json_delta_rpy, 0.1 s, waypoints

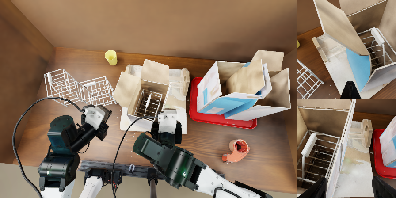R 247 -59 356, 78 -11 -62, -6 -99 10, 50. L 269 164 360, 71 -49 -51, -58 -81 -2, 0. Camera 140 9 924, 32 0 -95, 0 -100 0

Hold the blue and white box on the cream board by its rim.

{"right": {"position": {"x": 18.9, "y": 16.8, "z": -4.4}, "rotation": {"roll": 5.1, "pitch": -2.4, "yaw": -13.5}}, "left": {"position": {"x": 36.1, "y": 9.4, "z": -14.1}, "rotation": {"roll": -0.9, "pitch": -1.4, "yaw": -16.5}}}
